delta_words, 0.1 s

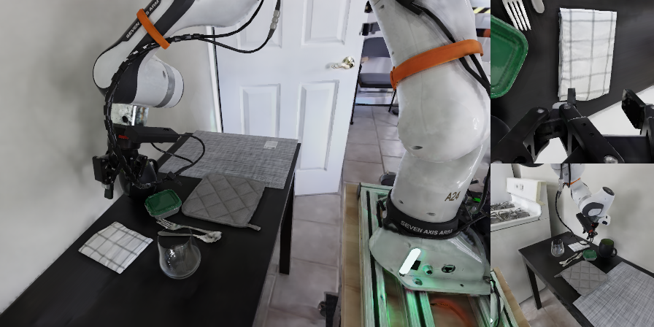R -331 421 549, -22 90 -39, -42 -45 -79, 47. Camera 546, -3 54 84, 100 5 0

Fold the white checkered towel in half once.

R right 8 up 28 near 3 tipaway 6 cw 1 tipright 5 close 1
